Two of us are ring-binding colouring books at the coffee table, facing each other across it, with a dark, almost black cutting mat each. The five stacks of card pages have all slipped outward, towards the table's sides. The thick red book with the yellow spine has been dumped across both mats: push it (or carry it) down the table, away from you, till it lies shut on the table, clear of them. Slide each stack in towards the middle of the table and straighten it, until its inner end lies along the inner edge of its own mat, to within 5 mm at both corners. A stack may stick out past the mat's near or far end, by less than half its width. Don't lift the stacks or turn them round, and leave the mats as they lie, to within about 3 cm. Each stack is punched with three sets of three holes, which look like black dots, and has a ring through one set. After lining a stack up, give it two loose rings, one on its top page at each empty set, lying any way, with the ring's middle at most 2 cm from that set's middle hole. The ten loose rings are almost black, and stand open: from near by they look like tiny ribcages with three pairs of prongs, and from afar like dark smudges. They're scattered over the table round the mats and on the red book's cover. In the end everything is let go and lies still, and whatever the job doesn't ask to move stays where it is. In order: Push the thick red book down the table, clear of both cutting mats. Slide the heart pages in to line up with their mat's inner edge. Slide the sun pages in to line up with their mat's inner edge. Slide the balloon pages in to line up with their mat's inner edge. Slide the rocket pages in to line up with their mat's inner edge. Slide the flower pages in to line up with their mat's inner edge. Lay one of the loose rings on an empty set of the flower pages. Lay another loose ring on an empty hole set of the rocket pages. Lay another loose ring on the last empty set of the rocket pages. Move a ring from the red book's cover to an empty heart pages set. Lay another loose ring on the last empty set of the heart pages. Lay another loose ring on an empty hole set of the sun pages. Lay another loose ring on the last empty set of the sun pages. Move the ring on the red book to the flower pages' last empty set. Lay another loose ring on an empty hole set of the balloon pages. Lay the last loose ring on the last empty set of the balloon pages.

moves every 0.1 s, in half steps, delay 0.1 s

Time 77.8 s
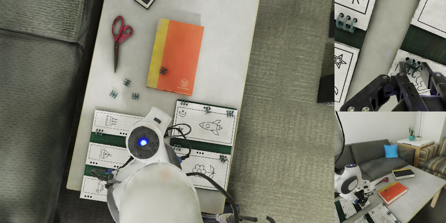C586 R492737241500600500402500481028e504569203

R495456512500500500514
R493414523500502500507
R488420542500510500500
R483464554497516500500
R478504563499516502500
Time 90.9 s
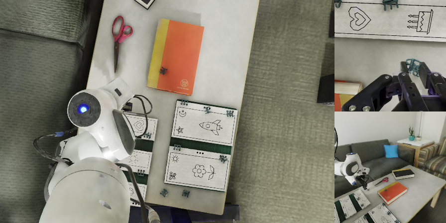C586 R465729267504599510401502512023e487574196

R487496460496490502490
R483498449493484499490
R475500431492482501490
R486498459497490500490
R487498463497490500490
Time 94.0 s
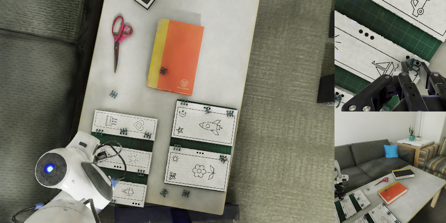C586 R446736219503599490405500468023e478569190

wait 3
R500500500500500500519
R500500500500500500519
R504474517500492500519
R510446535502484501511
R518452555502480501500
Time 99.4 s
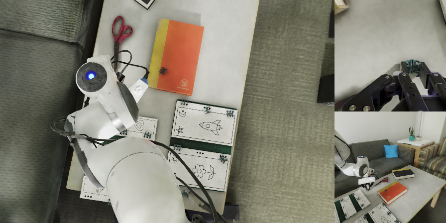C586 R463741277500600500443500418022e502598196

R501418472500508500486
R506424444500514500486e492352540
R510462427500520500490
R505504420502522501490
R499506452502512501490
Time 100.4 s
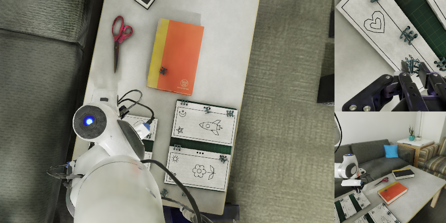C586 R464729251500600499424499436022e497569200

R504496446500520500490
R503500423500520500490
R499498449502512501490
R499498455502512501490
R503498444500518500490
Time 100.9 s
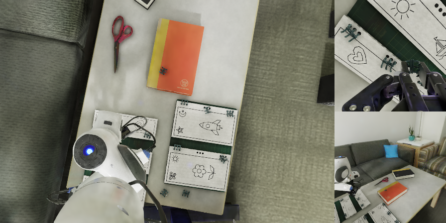C586 R465729236500600500414500448022e489564197

R504498425500520500490
R499502431503518500490
R500504445502516501490
R502508454500514500490
R500506476500508500490
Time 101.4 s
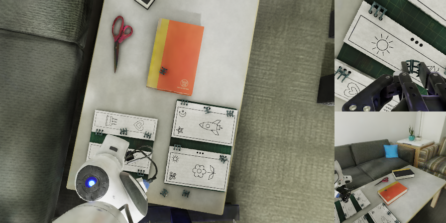C586 R467729220500600500407500464022e483562194

R495514485500504500490
R496520486502504501490
R497524485
R495520488502504501490
R494510495
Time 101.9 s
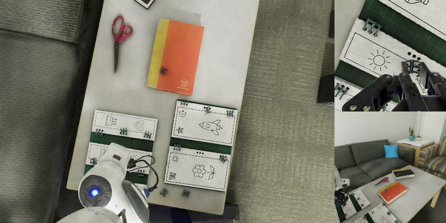C586 R467733216500600500405500468022e481565193

R494510498
R497514497
R497518500
R494518500
R496512499
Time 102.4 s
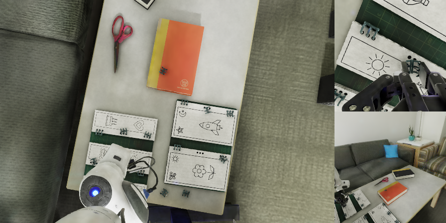C586 R467736216500600500405500469022e481568192

R496508499
R496502499
R496502499
R497502497
R497502497
R496502499
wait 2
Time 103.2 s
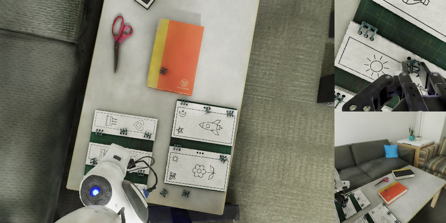C586 R467737216500600500405500469022e481569192

hold
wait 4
R500500500500500500520
R500500500500500500520
R500460500500500500520
R500422500500500500512
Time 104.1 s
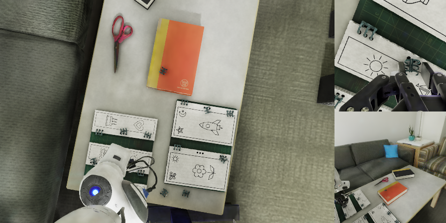C586 R467736216500600500405500469034e481567192

R503394497
R504398493
R504448493
R504486495
R501508498
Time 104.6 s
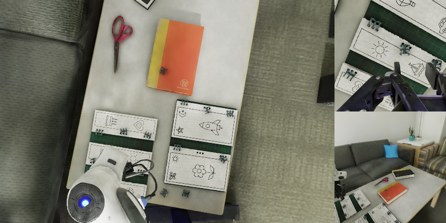C586 R467717215500600500405500469042e482549191

hold
hold
hold
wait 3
R502500507e505500504
R502506525500494500500e511506509
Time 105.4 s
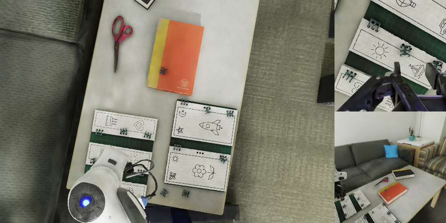C586 R467718216500600500405500469042e482550191

R502514552498490499500e518518516
R506524579498486499500e527530524
R507528599500482500500e533538526
R517528612500480500500e539544528
R526524623497478500500e546548529
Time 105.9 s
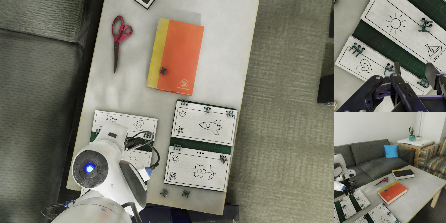C586 R469721234501600501410502456042e488555195

R535520631497476500500e552550529
R544514633497474500500e556554527
R555510629499474502500e557556523
R562504624499474502500e558556518
R570498615497476503500e556554514
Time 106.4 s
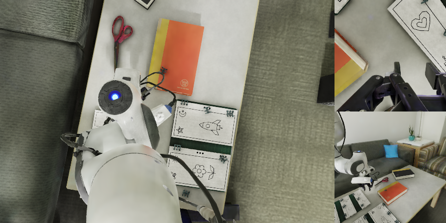C586 R482724268502600501423502436042e501567202

R571494601497478503500e555552510
R570492587497480503500e550548506
R565490569499482502500e543542503
R555490555499484502500e534536500
R541492538500488503500e524526500
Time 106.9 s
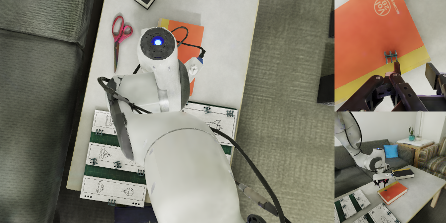C586 R500721290501600500436500423042e513577204

R521498521e514518499
R505502507e506510500
R497504500
hold
hold
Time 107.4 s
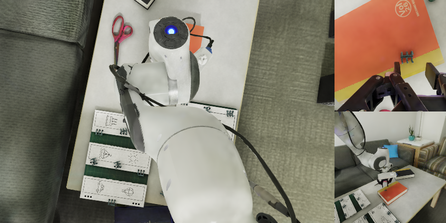C586 R505720295500600500440500420042e516580204

hold
hold
hold
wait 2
R502516501500492500500
R502530501500488500500
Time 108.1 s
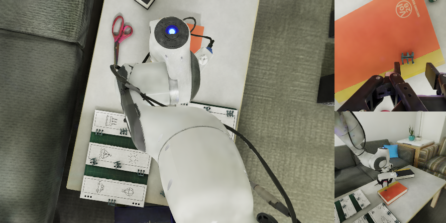C586 R505720295500600500441500419042e517582204

R502534504500488500500
R502524504500490500500
R499514504500492500500
R500512503500494500500
R500514503500494500500
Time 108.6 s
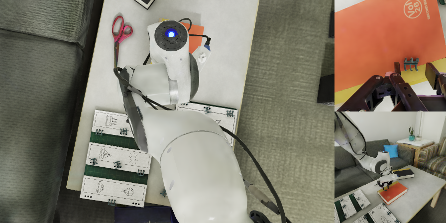C586 R506727296500600500449500414042e517590202

R499514502
R499512502
R500514500
R499508502
hold
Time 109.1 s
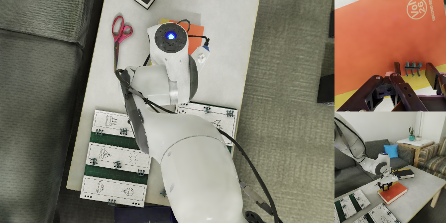C586 R506730296500600500450500413042e517596200

hold
hold
hold
hold
R498500499500500500466
R500498500500500500466
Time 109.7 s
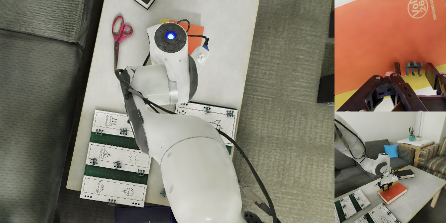C586 R506730296500600500451500413040e517597200

R500498500500500500470
R500498500500500500479
R510478479500510500487
R518456460500520500487
R528460437500522500488e505366531
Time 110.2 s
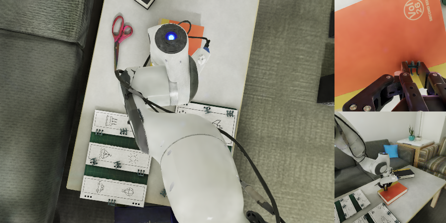C586 R507728294500600500446500416021e518592201

R530480428500518500490
R529508430502518501490
R517506459502512501490
R517492462500512500490
R519492450500518500490
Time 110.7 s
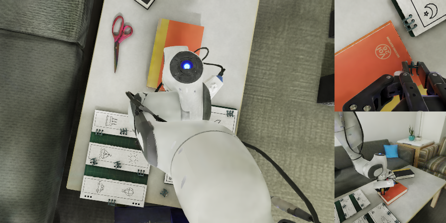C586 R513725279500600500434499425020e519571205

R529500430500522500490
R518500458503514500490
R516496463500514500490
R521496452500520500490
R530498431500522500490
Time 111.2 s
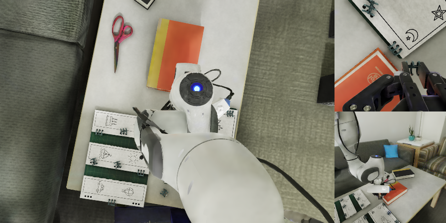C586 R518724268500600500423499436020e520565205

R518498458503512500490
R514498462502512501490
R518498452500520500490
R530500431500522500490
R517498459502512501490
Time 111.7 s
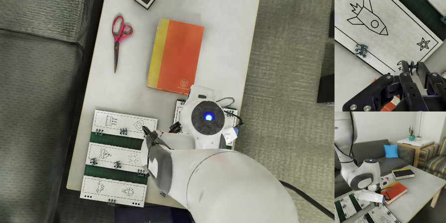C586 R526724251500600499413500452020e523559205

R513496464502514501490
R519496453500520500490
R529498433500522500490
R516498461502512501490
R514500465502512501490
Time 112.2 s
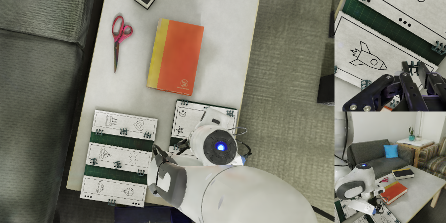C586 R532724238500600500406500466020e527557205

R519502453500518500490
R523504440500520500490
R519516453502518501490
R515528468502514501490
R511532472502510501490
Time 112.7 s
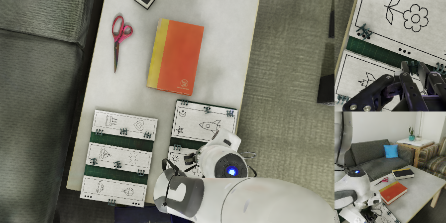C586 R537726226500600499402500481020e534558204

R502530489502506501490
R500526503
R499524507
R499522502
R500514503
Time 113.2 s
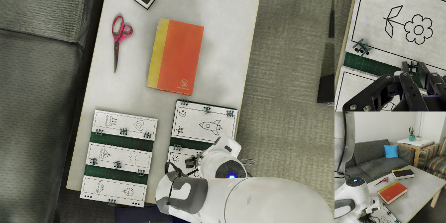C586 R538733222500600500401500485020e537565205

R500514506
R500516503
R499518502
R500518503
R500510506
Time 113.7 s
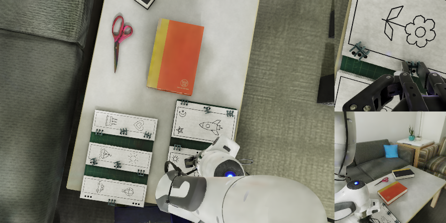C586 R538736222500600499401500485020e537568205

R500506503
hold
hold
R500502503500500500522
R500500503500500500522
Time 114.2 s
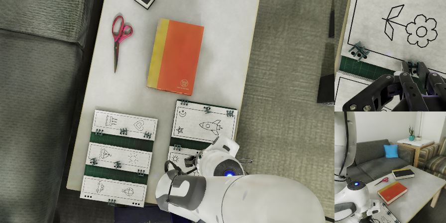C586 R538737223500600500401500485020e537568205

R495472490497506500521
R490444478494510500512
R482446453486518501500
R474472438483526501500
R483500456489518501500
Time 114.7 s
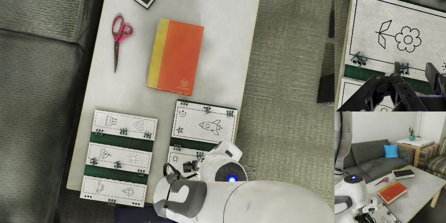C586 R535729216498600493400498496042e536560204

R484502457490518499500
R480500446486524501500
R481498455489516501500
R481498460492516501500
R484498457489520501500
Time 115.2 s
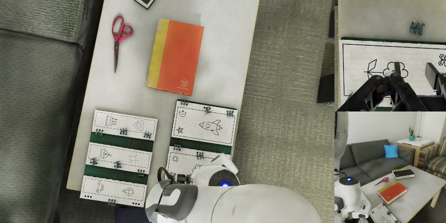C586 R531729203496598483401498513042e533559205

R483498456487518502500
R490498481494510500500
R492498485496508502500
R491498479494510500500
R490498475494510500500
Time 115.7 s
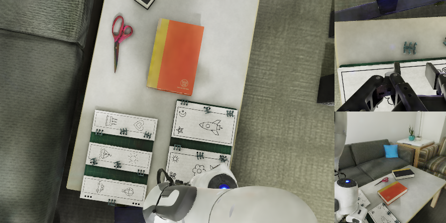C586 R528729195493597477403499525042e533559205

R490500484496508502500
R492500485496508502500
R495500488496508502500
R495500488497506500500
R490500487497506500500
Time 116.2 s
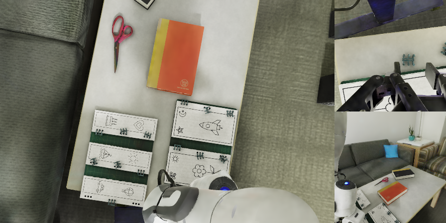C586 R526729191491596473405499532042e534559205

R494500489
R498500496
hold
hold
hold
R500516500
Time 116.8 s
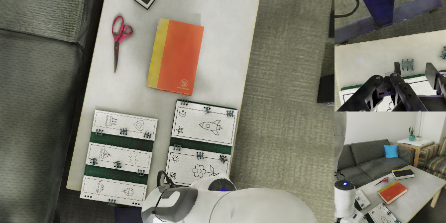C586 R525729189490596472406500534042e534560205

R501530498
R503536500
R503528500
R500518503
R502516501
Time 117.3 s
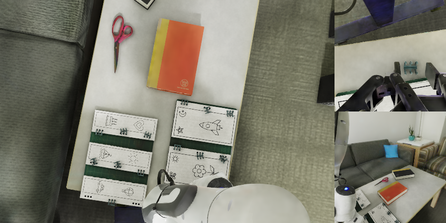C586 R526735189490596473406500534042e534566205

R502516501
R502514501
R502514501
R500516500
R502512501
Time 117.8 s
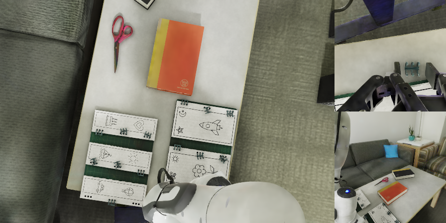C586 R526738189490596473406500534042e534569205

R502504501
hold
hold
hold
R500498500500498500466
R500498500500498500466
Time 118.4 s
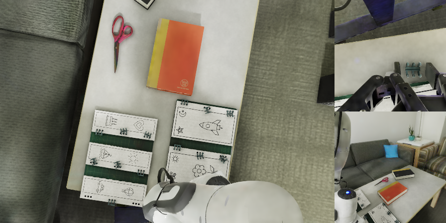C586 R526740189490596473406500534040e534570205

R500498500500500500470
R502500501498500499479
R486470498497492500487
R471440496494486500488
R447444494493478499489
